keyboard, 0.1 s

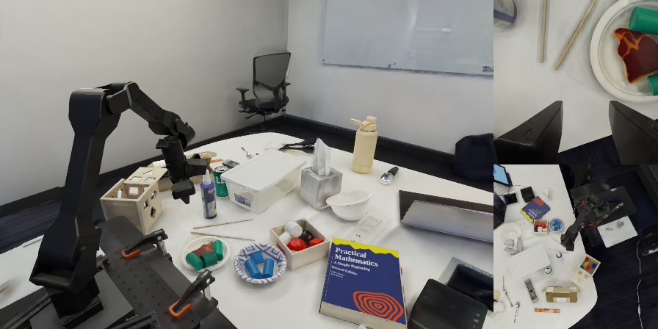R -203 476 753, 11 99 4, 31 1 -95, 29. Camera 644, -1 44 90, 100 3 0

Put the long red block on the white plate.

> a23 r4 w12 q6 z5
